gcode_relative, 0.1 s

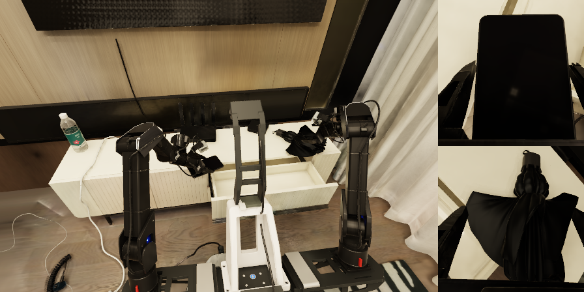R 489 -401 433, 70 43 -57, 67 -68 32, 101. L 400 105 356, 31 -73 -60, -93 -38 -1, 86. Camera -294 131 1066, 75 -8 -65, -11 -99 0

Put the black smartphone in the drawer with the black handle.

T1 G91 G1 X3.6 Y-3.4 Z0.2 A0.1 B-0.3 C0.0 S101.0
T2 G91 G1 X-3.6 Y-23.8 Z-1.6 A0.0 B0.1 C-2.4 S46.6
